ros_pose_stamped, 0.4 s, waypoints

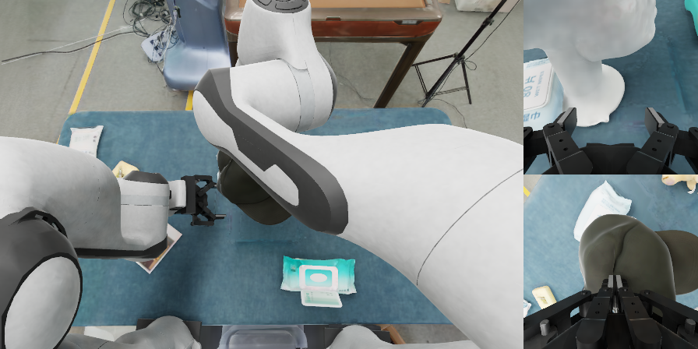R 451 45 319, -1 17 -98, -65 -75 -13, 1. L 381 131 78, 21 -72 -67, -98 -12 -18, 76. Camera 130 -7 862, 40 3 -92, 4 -100 -1
right_pose: {position: {x: 0.4514, y: 0.0446, z: 0.3186}, orientation: {x: -0.935, y: 0.344, z: 0.035, w: 0.080}}
right_gripper: {position: 0.0012}
left_pose: {position: {x: 0.3812, y: 0.1309, z: 0.0777}, orientation: {x: 0.659, y: -0.632, z: 0.353, w: 0.204}}
left_gripper: {position: 0.0765}

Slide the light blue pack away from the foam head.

right_pose: {position: {x: 0.4503, y: 0.0448, z: 0.3127}, orientation: {x: -0.936, y: 0.342, z: 0.038, w: 0.079}}
right_gripper: {position: 0.0000}
left_pose: {position: {x: 0.4302, y: 0.1373, z: 0.0951}, orientation: {x: 0.653, y: -0.634, z: 0.340, w: 0.235}}
left_gripper: {position: 0.0814}
